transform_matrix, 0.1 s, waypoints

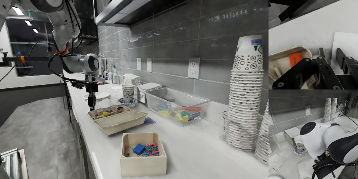R 451 242 21, -22 -24 -95, 53 79 -32, 28. Camera 124 -522 341, 64 73 -24, 75 -67 -3
matrix: -0.821 0.528 -0.215 0.451 0.569 0.785 -0.244 0.242 0.040 -0.323 -0.946 0.021; gripper: 0.028

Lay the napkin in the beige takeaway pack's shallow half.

matrix: -0.822 0.541 -0.179 0.459 0.569 0.782 -0.254 0.244 0.003 -0.310 -0.951 0.009
